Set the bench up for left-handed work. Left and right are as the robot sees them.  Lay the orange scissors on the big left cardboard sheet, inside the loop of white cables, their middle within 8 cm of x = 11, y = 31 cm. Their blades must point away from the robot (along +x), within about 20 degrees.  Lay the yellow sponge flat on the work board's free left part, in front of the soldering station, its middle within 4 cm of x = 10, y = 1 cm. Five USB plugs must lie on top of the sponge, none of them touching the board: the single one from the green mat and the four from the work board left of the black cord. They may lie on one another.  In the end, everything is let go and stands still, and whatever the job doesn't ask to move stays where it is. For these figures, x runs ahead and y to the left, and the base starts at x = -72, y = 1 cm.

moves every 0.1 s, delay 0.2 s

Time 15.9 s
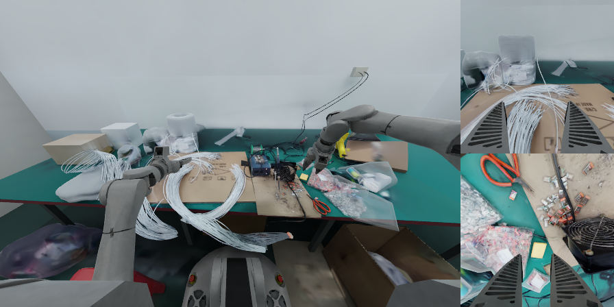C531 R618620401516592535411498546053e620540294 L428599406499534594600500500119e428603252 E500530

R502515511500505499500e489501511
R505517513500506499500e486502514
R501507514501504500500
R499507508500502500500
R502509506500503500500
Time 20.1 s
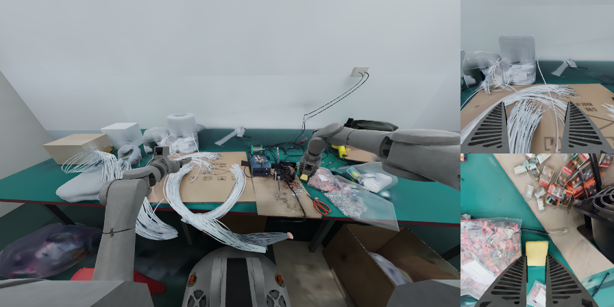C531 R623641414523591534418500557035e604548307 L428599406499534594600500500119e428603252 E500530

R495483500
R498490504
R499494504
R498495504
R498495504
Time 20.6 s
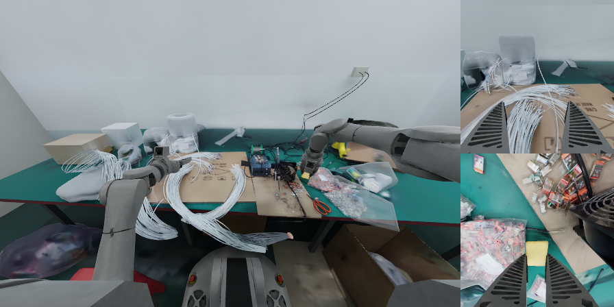C531 R623636412523592533417501556035e608545305 L428599406499534594600500500119e428603252 E500530

R498496503
R499498502
hold
hold
hold
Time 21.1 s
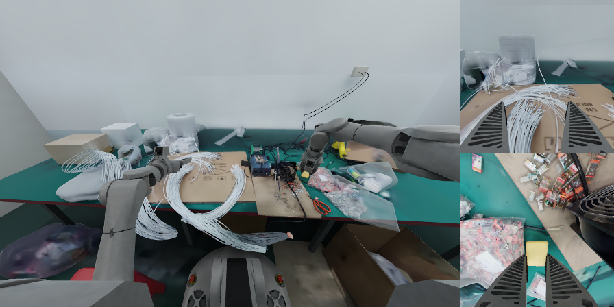C531 R623635413523591534418499557035e609545304 L428599406499534594600500500119e428603252 E500530

R495495492500497500500
R491491483501494499500
R489488475501493499500
R489488471501492499500
R487487471502492499500
R486486471502492499500
R485486472501492499500
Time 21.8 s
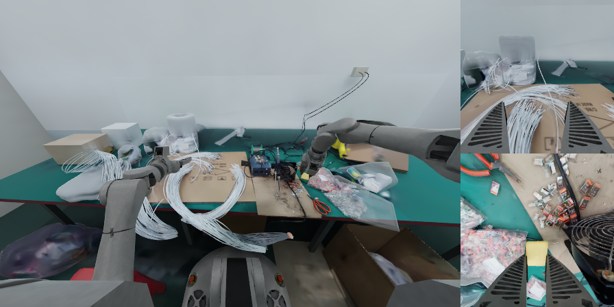C531 R615630403519591537412499547035e619543294 L428599406499534594600500500119e428603252 E500530

R484487473501492499500
R481488475502492499500
R480488475502492499500
R479488477501493499500
R478488478501494499500
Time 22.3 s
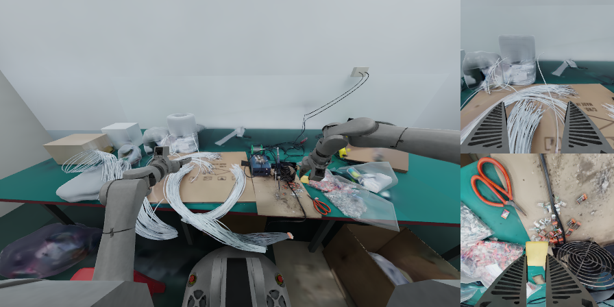C531 R605624389514590542406499533035e627540281 L428599406499534594600500500119e428603252 E500530

R474489480501494499500
R472490480501494499500
R471491482501494500500
R470491482501494500500
R469492484500495500500
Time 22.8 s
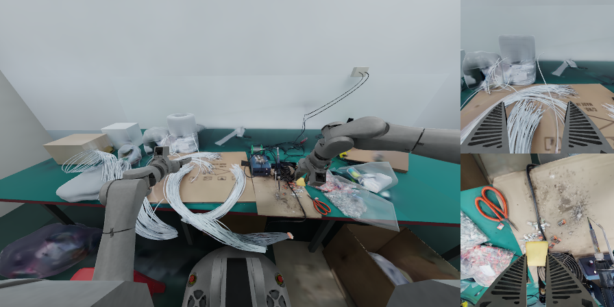C531 R592618379510589545403500523035e630539275 L428599406499534594600500500119e428603252 E500530

R468493485500495500500
R467494487500495500500
R465495488500494500500
R464496490500494500500
R463497491500495500500
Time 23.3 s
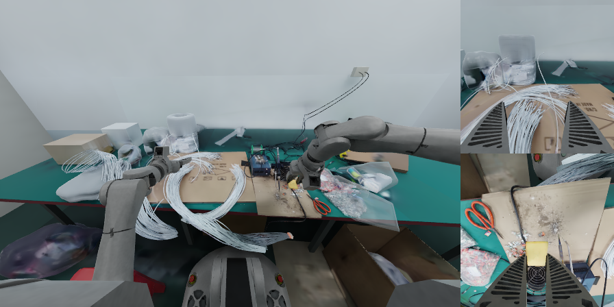C531 R577615371506589546401499514035e630539275 L428599406499534594600500500119e428603252 E500530

R463499494500495500500
R462502495500494500500
R463509500499495500500
R465515504498495500500e484498528
R472522510497496500500e483497528
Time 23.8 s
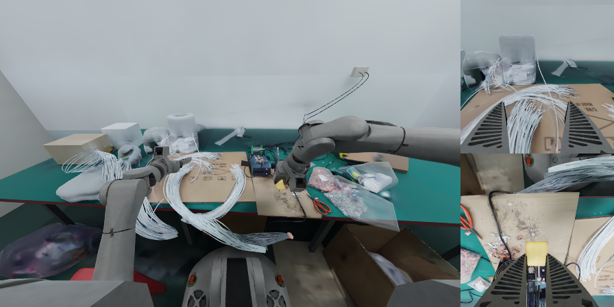C531 R559613369502588547400499506035e626539284 L428599406499534594600500500119e428603252 E500530

R477516522499497500500
R484522524
R488527521498498499500
R494521510498498499500
R496517507e493495509
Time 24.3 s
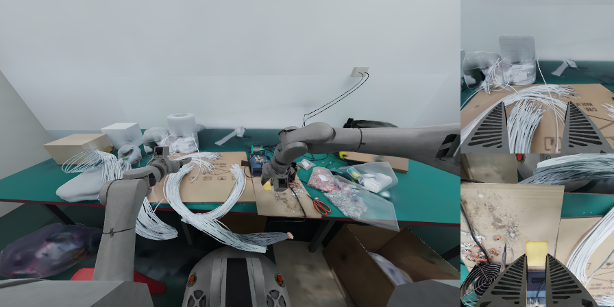C531 R548623377499590544400499502035e619540295 L428599406499534594600500500119e428603252 E500530

R498519508498498499500e492494510
R497509516
R498509511
R499513505
R500514502
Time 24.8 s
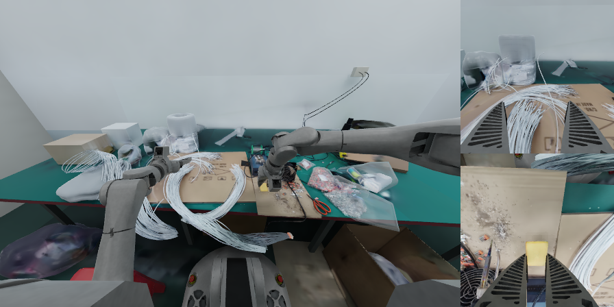C531 R546630382499591542400499500035e614540300 L428599406499534594600500500119e428603252 E500530

R501511500
R501510499e498495503
R501511499e498494503
R500504505
R500504504499500500500
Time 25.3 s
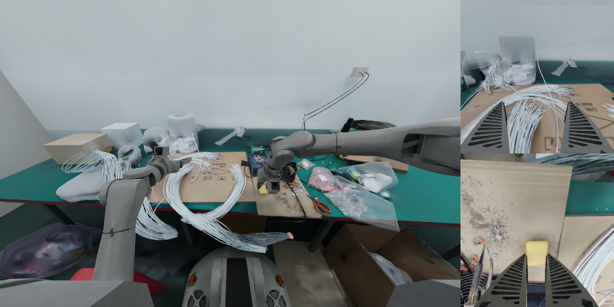C531 R545635383499591541400500499035e613540302 L428599406499534594600500500119e428603252 E500530

R501507502
R501508500
R501508498
R501508497499499499514
R501506497500499499511
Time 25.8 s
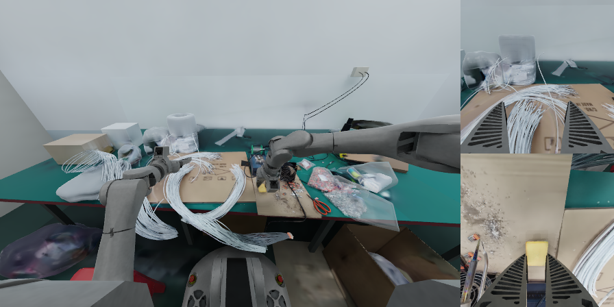C531 R545636386499591541400499500035e612539303 L428599406499534594600500500119e427603252 E500530

R501505497500499499507
R501505496
R502504497
R501503498
R501502499
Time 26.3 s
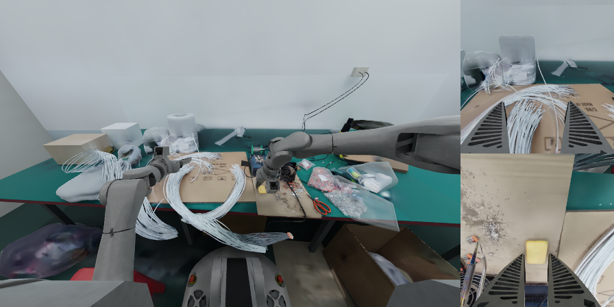C531 R545637385499591541400499499045e611540303 L428599406499534594600500500119e427603252 E500530

hold
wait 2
R500490496
R500480492
R500467482502496501500
R500458475504493501500
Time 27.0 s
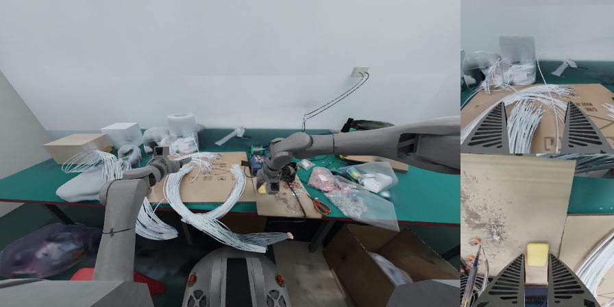C531 R546636383500591541400500499045e613539302 L428599406499534594600500500119e427603252 E500530

R510461475504491500479
R518467480505491500479
R526476486504490501492
R531482489504489501500
R536488495503489500500
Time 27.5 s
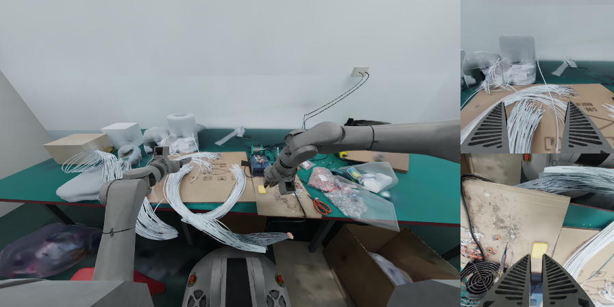C531 R549621371493589545401499485022e623534290 L428599406499534594600500500119e427603252 E500530

R537492497502489500500
R538497504502489500500
R539501507502490500500
R537505510501491500500
R535509512500492501500
